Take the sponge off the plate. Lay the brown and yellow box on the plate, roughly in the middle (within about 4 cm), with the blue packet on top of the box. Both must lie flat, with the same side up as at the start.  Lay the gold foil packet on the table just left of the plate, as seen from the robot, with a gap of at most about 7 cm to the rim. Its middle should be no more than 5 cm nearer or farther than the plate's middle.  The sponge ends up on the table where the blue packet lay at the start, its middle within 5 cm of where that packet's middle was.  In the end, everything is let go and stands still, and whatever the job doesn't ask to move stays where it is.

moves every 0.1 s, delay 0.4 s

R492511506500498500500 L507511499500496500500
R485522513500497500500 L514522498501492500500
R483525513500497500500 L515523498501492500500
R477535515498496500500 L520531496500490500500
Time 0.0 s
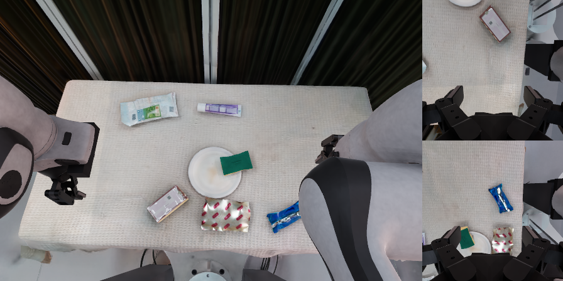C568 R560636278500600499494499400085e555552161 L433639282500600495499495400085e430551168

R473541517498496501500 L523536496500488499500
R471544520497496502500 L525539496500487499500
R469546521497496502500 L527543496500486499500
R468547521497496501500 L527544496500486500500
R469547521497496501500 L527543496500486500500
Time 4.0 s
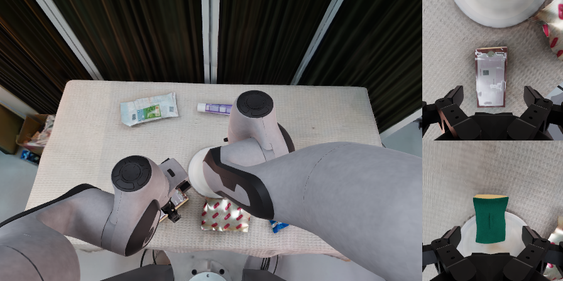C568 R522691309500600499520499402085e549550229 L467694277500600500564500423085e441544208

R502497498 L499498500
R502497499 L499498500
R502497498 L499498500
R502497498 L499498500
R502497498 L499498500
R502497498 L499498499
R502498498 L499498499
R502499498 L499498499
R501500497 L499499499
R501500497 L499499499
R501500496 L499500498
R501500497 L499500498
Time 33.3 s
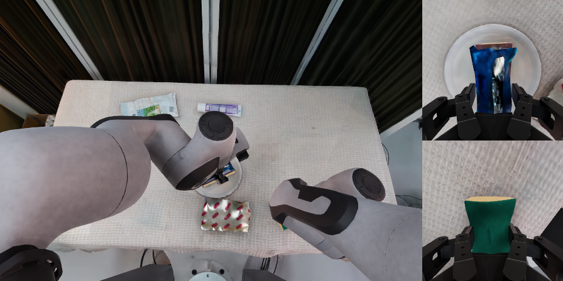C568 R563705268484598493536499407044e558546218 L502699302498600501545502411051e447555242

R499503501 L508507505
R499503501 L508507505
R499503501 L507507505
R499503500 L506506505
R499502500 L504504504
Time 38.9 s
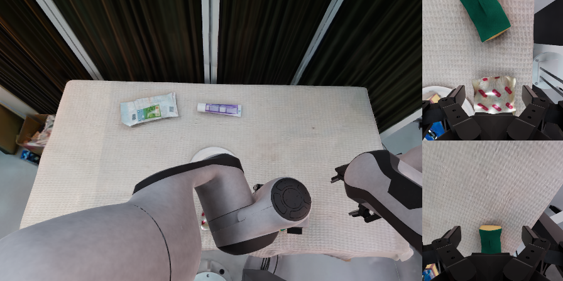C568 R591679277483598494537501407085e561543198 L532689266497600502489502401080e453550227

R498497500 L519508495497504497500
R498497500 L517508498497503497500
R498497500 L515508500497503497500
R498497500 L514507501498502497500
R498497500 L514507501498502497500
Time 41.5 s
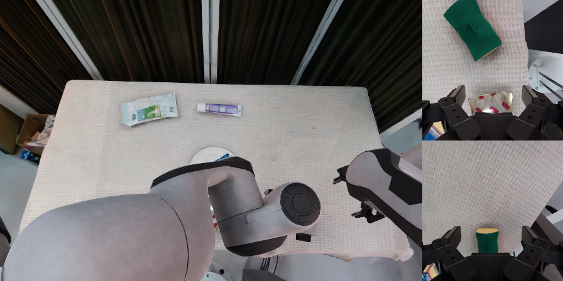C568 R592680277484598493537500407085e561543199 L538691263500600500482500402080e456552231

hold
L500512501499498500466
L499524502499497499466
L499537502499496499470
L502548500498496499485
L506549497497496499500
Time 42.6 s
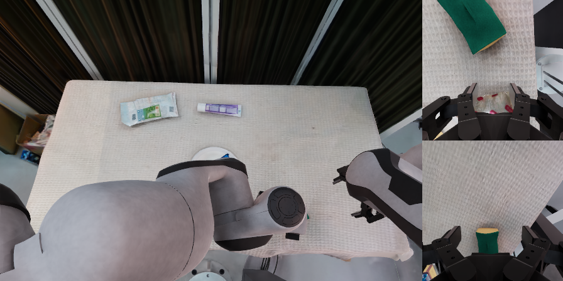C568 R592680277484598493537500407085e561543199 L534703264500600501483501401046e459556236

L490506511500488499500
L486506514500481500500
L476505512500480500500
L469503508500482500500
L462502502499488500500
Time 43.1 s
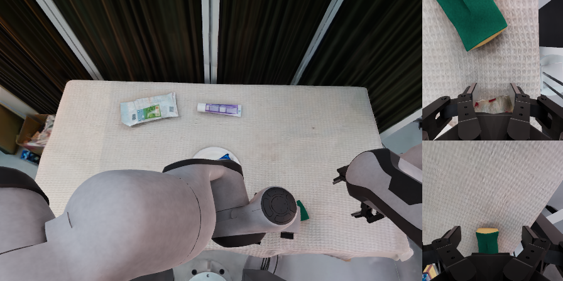C568 R592680277484598493537500407085e561543199 L533706265500600500487500401046e460558240

L458500497499492500500
L457499492499502500500
L458498488500510499500
L461497486500517499500
L464497485500521499500
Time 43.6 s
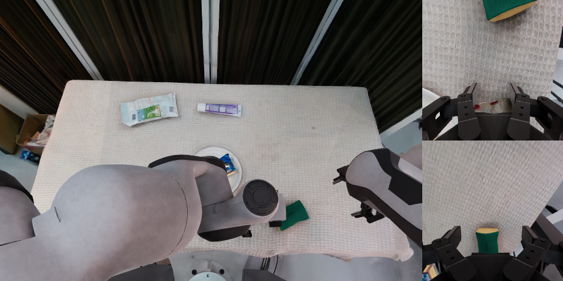C568 R592680277484598493537500407085e561543199 L522708269500600500503500400046e457556239

L466497487500523500500
L467497489500524500500
L470498491500525500500
L473498492500525499500
L474498494501526499500
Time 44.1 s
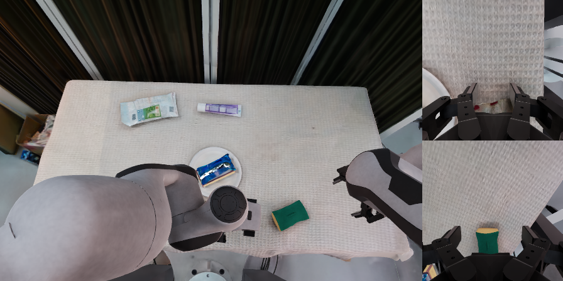C568 R592680277484598493537500407085e561543199 L508708264500600500481500402046e451553235

L475498496501526499500
L473498500501525500500
L471498503501525500500
L470497512501522499500
L468497518501519499500
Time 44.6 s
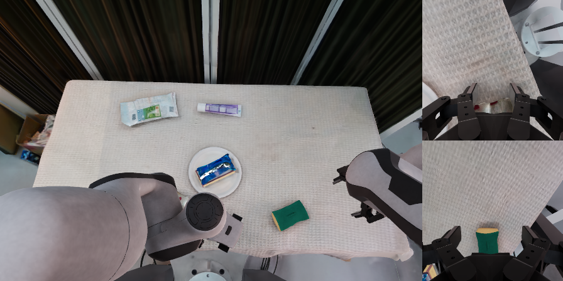C568 R592680277484598493537500407085e561543199 L497708260500600499449499414046e447550232

L469498526501513499500
L472498530501509499500
L476498533501505499500
L477499535501503499500
L479499538
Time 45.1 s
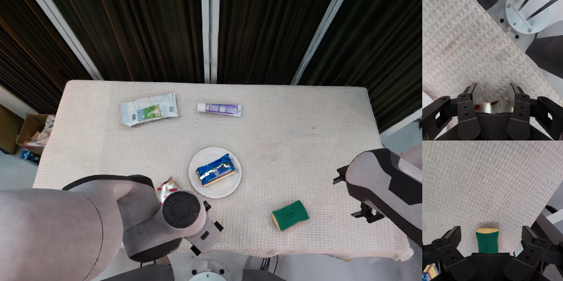C568 R592680277484598493537500407085e561543199 L485708264499600499427499432046e442549230

L479499540
L480500540
L480502539499501500500
L483504535
L486506530
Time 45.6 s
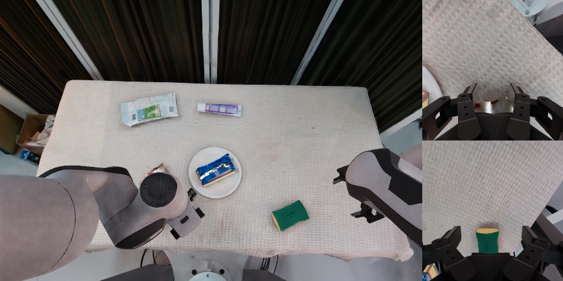C568 R592680277484598493537500407085e561543199 L475707274500600501423500436046e438549231

L498505515497499499500
L508504502497499499500
L514488494497499499500
L517472490497499499500
L511455492
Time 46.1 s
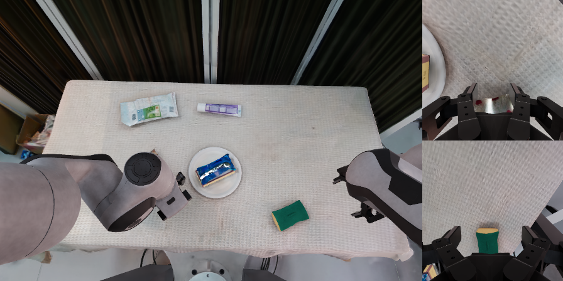C568 R592680277484598493537500407085e561543199 L467705285499600503423501437046e436548231

L501441494e547485395
L496432496502500503500e545491382
L497426497503500503500e536500381
L501444498504500502500
L507464498503500500500
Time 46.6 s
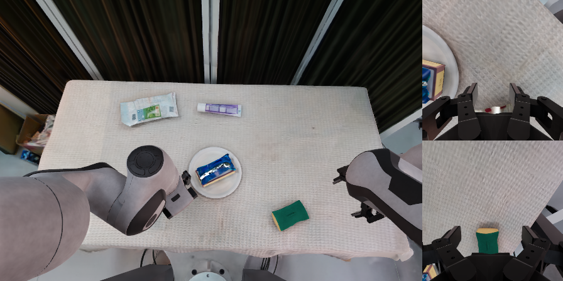C568 R592680277484598493537500407085e561543199 L473698282503600497423500436046e440547220

L510484497
L511496496498499496500
L512501496497499495500
L513501496497499495500
L513500497498500495500
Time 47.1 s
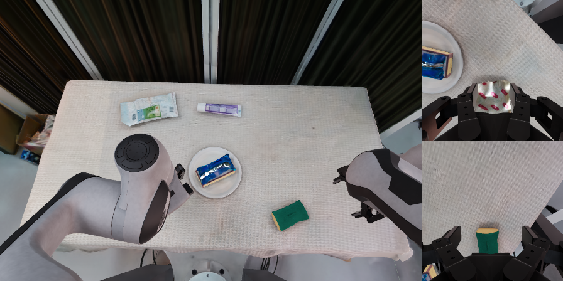C568 R592680277484598493537500407085e561543199 L469680283496600502422498437046e450546192

L511500498498500496500
L508500500
L505500501
L503500502
L502499502
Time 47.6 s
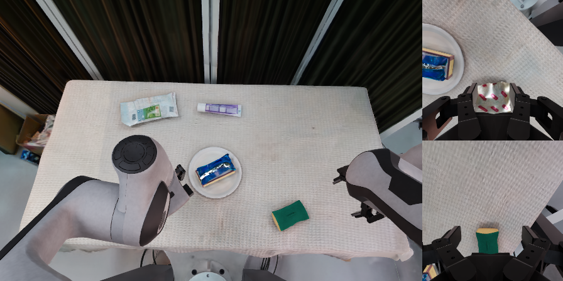C568 R592680277484598493537500407085e561543199 L471680281499600501423500436046e450546190

L501499502
hold
hold
hold
L498500500
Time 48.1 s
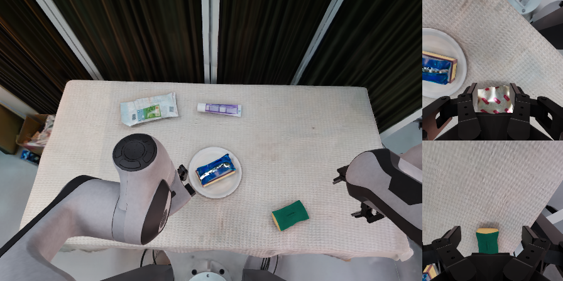C568 R592680277484598493537500407085e561543199 L473680281500600499423500436046e449546192

L498500500
L498500500
L498500500
L498500500
L498500500
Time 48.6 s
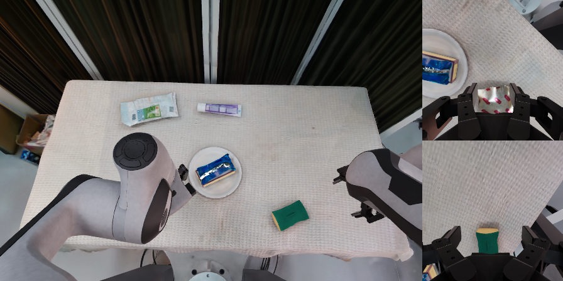C568 R592680277484598493537500407085e561543199 L473680281501600499423500436046e449546192

hold
hold
hold
hold
hold
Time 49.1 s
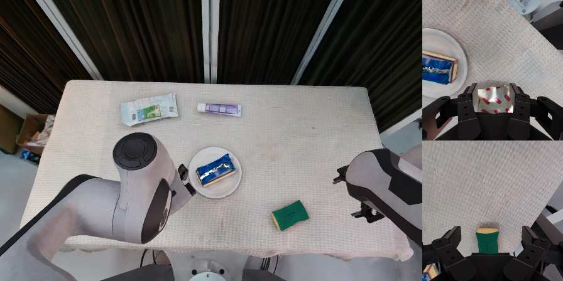C568 R592680277484598493537500407085e561543199 L473680281501600499423500436046e449546192

hold
hold
hold
hold
hold
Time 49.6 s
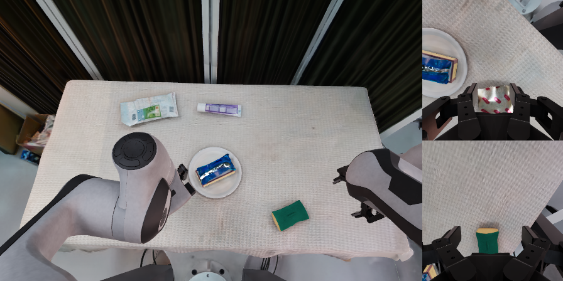C568 R592680277484598493537500407085e561543199 L472680281501600499423500436046e449546192

done
